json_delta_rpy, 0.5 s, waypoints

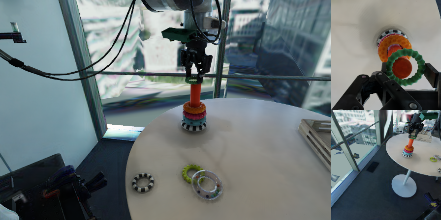R 677 16 209, 0 1 -100, 12 99 1, 62. Camera 204 -418 428, 53 70 -48, 78 -62 -3

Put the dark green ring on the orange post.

{"arm": {"position": {"x": 5.8, "y": -6.2, "z": 1.6}, "rotation": {"roll": -0.9, "pitch": 0.0, "yaw": -1.4}, "grip": 0.25}}
